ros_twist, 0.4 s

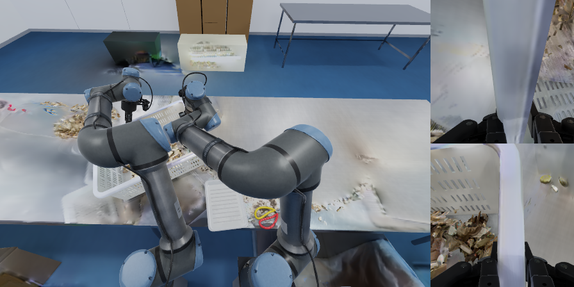R 689 110 251, 47 18 -86, 42 -91 3, 25. L 668 471 188, -27 28 -92, -92 -37 15, 25. Camera -67 -30 923, 65 1 -76, 2 -100 1

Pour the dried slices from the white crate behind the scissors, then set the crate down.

right_twist: {linear: {x: 0.041, y: -0.029, z: 0.029}, angular: {x: -0.05, y: -0.01, z: 0.03}}
right_gripper: {position: 0.000}
left_twist: {linear: {x: 0.030, y: -0.034, z: 0.008}, angular: {x: -0.05, y: -0.02, z: 0.05}}
left_gripper: {position: 0.000}
